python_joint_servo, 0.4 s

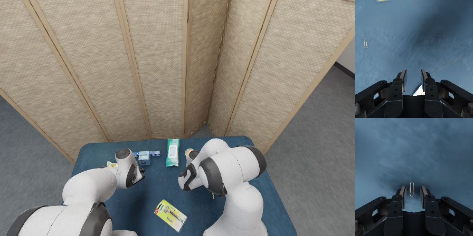R joints 10 14 4 -157 -3 171 38, 369 -148 22, 0 1 -100, -91 -40 0, 25. L joints -1 -13 -7 -165 -4 152 100, 348 208 128, 0 0 -100, -51 86 0, 25. Camera -69 -28 1145, 67 -4 -74, -8 -100 -1
right.servo_j([0.177, 0.248, 0.071, -2.745, -0.056, 2.991, 0.672])
right.gripper.move(0.025)
left.servo_j([-0.015, -0.228, -0.119, -2.877, -0.062, 2.650, 1.744])
left.gripper.move(0.025)

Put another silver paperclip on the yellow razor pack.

right.servo_j([0.209, 0.268, 0.038, -2.723, -0.086, 2.987, 0.692])
left.servo_j([-0.025, -0.239, -0.116, -2.881, -0.064, 2.642, 1.743])
